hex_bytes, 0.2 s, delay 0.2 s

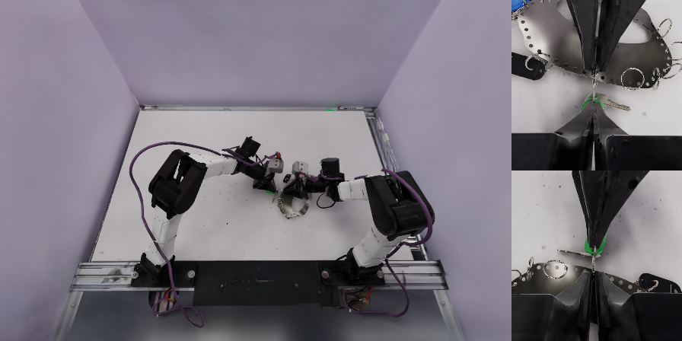R 118 812 403, -92 36 16, 17 0 98, 2. L 73 818 413, 84 49 -24, -17 -17 -97, 2. Camera 854, 0 86 52, 100 0 0

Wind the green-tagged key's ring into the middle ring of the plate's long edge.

800800800800800800FFF800800800800800800FFF
